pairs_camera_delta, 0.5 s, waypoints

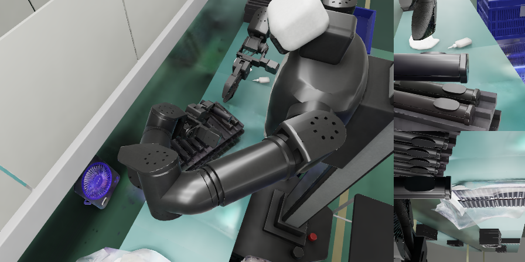R 108 -129 1012, -50 85 -17, -18 -29 -94, 40. L 55 -81 1004, 48 -26 84, -34 83 45, 25. Camera 1024, -1 -56 -83

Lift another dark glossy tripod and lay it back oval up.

R: position x=+0 y=+1 z=-1 rotation rx=-0.1 ry=+0.0 rz=-0.1 grip=+1 | L: position x=+0 y=-8 z=+1 rotation rx=+7.9 ry=+4.2 rz=-6.0 grip=-13
